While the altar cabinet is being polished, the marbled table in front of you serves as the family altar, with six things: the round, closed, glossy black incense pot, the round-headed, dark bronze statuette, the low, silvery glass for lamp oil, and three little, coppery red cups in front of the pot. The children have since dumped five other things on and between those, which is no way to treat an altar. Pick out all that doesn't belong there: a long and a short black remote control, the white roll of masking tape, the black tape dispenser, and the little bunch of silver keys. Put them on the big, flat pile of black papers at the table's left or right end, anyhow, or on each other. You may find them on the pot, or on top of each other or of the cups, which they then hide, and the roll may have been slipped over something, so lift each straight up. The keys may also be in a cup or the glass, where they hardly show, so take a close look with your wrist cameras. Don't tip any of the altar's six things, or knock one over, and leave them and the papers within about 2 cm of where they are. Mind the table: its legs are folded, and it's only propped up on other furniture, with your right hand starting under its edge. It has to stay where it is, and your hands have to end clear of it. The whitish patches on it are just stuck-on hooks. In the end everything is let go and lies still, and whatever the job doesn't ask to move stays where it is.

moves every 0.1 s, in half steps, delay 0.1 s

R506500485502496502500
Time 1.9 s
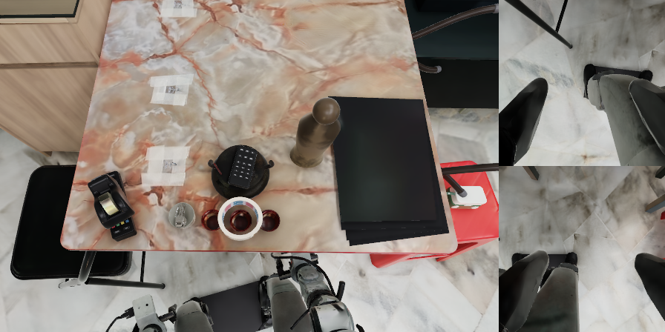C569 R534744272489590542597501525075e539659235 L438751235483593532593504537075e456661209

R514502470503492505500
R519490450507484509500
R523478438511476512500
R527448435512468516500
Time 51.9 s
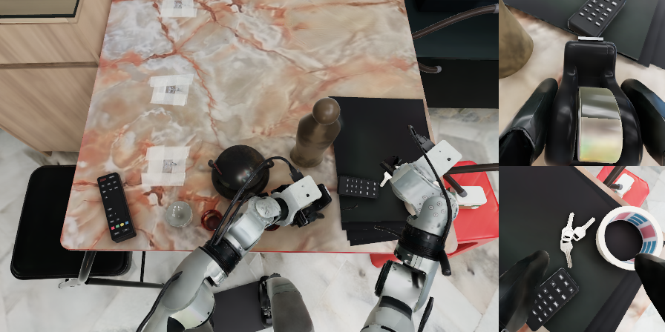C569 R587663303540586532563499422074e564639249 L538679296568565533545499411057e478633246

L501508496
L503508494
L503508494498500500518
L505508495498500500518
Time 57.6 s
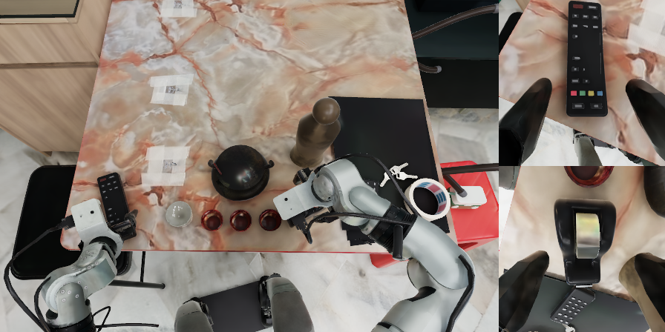C569 R534669295494599510457489589074e567617255 L429675285477578559593499538068e436647218

R516552504481504489500
R512548502485504492500
R510544501491502495500
R508532499
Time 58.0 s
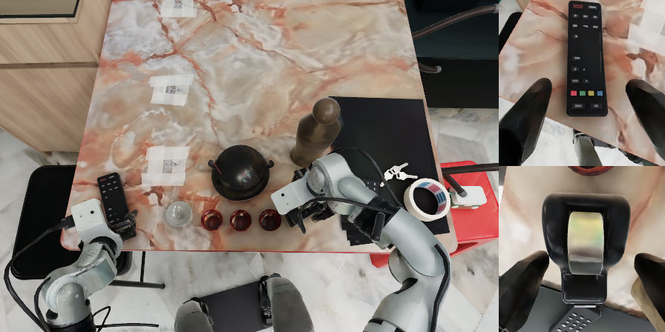C569 R535677296498600500458499591074e563621258 L429675285477578559593499538068e436647218

R506526497e495498503
R505516497e497492504
R501512492
R501508494496502499460
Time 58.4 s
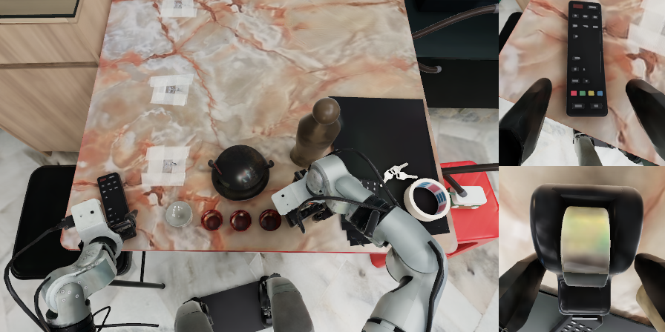C569 R536680297500600500458500591074e562622259 L429675285477578559593499538068e436647218

R503504496498502500460
R500502498500500500460
R498502500502500502460
R500504500500500500460
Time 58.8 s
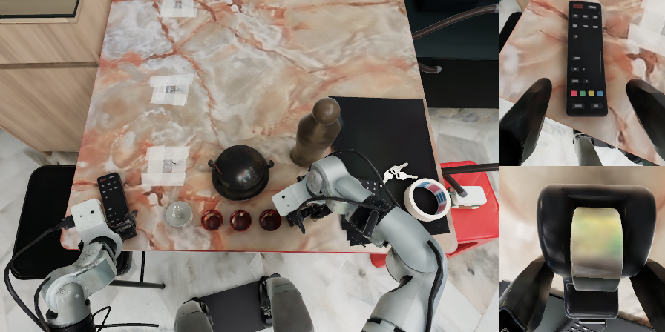C569 R536681296501600499458502591057e561621259 L429675285477578559593499538068e436647218

R500504502500500500460
R500494500
R498484500
R498468500
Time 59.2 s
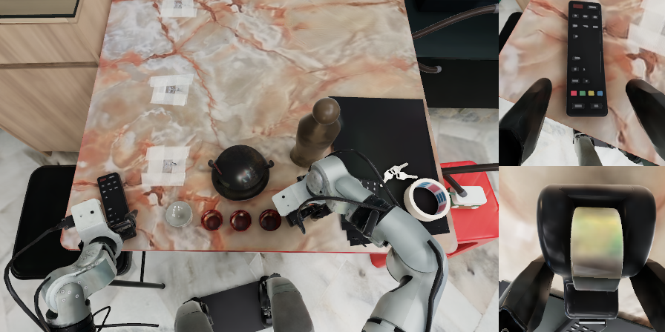C569 R536681296500600499458501591057e562621259 L429675285477578559593499538068e436647218

R498454500
R496454499
R494460499e504468501
R496474499e502474500
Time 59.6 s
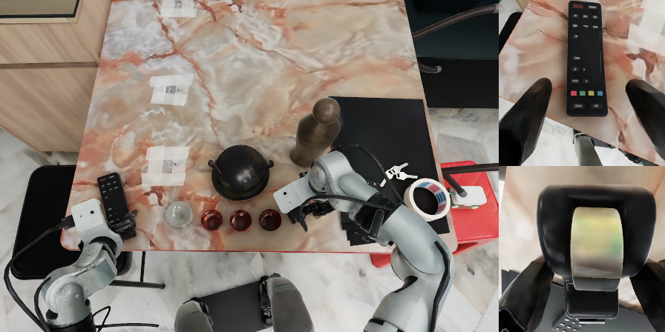C569 R537676296501600499459501591057e562619259 L429675285477578559593499538068e436647218

R499488494
R499498492
R498494498
R500494500
